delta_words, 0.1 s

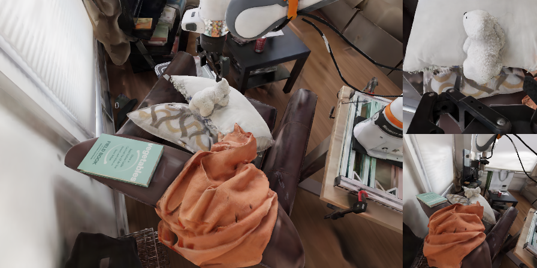R 33 521 553, -1 100 1, 57 2 -82, 89. Camera 1047, 0 86 51, 100 0 0

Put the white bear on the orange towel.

R down 10 away 1 tipaway 0
